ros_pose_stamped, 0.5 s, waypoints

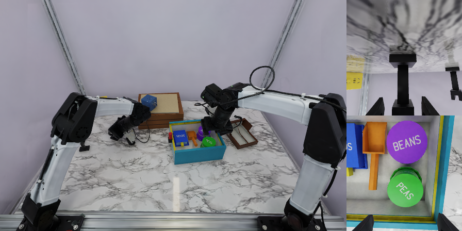R 318 -176 136, 22 6 -97, 15 -99 -3, 70. L 408 293 56, 29 71 -64, -93 37 -1, 45. Camera -180 1 658, 76 -1 -64, 0 -100 1
right_pose: {position: {x: 0.3175, y: -0.1761, z: 0.1365}, orientation: {x: -0.991, y: -0.071, z: -0.115, w: 0.023}}
right_gripper: {position: 0.0699}
left_pose: {position: {x: 0.4084, y: 0.2933, z: 0.0564}, orientation: {x: -0.512, y: 0.749, z: 0.234, w: 0.350}}
left_gripper: {position: 0.0446}

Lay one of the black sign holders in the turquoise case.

right_pose: {position: {x: 0.3176, y: -0.1759, z: 0.1325}, orientation: {x: -0.991, y: -0.071, z: -0.111, w: 0.021}}
right_gripper: {position: 0.0690}
left_pose: {position: {x: 0.4081, y: 0.2935, z: 0.0564}, orientation: {x: -0.511, y: 0.749, z: 0.234, w: 0.350}}
left_gripper: {position: 0.0135}
